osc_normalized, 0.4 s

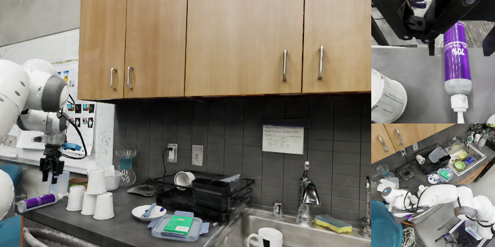R 535 441 110, -9 1 -100, 8 100 0, 65. Camera -173 -529 381, 91 41 1, 41 -91 3

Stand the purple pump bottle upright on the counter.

[-0.006, 0.075, -0.218, -0.001, 0.000, 0.014, -0.47]
